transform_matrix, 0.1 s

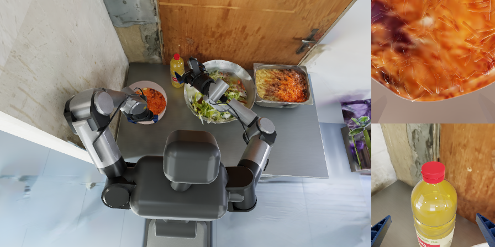R 616 17 244, 73 57 -37, 62 -79 0, 100. L 344 221 95, 4 0 -100, 10 -100 0, 101. Camera -41 -11 1164, 34 0 -94, 5 -100 1
right matrix: 0.294 0.617 0.730 0.616 0.233 -0.787 0.571 0.017 0.927 0.002 -0.375 0.244; gripper: 0.100
left matrix: 0.994 0.099 0.040 0.344 0.099 -0.995 0.005 0.221 0.040 -0.001 -0.999 0.095; gripper: 0.101

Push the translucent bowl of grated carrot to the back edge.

right matrix: 0.295 0.617 0.730 0.616 0.232 -0.787 0.571 0.017 0.927 0.001 -0.375 0.244; gripper: 0.101
left matrix: 0.992 0.092 0.091 0.371 0.092 -0.996 0.006 0.223 0.092 0.003 -0.996 0.095
